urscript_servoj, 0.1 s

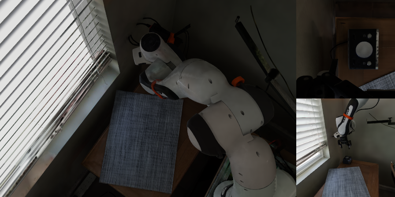R joints -27 32 -6 -113 -18 151 -100, 525 -367 187, -2 -25 -97, -100 7 0, 87. Camera 300 131 1474, 14 -24 -96, -87 -50 0
servoj([-0.4656, 0.5512, -0.1041, -1.9774, -0.3158, 2.6294, -1.7534])
rq_move(1)

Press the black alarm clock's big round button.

servoj([-0.4679, 0.5559, -0.1010, -1.9794, -0.3124, 2.6321, -1.7557])
rq_move(0)
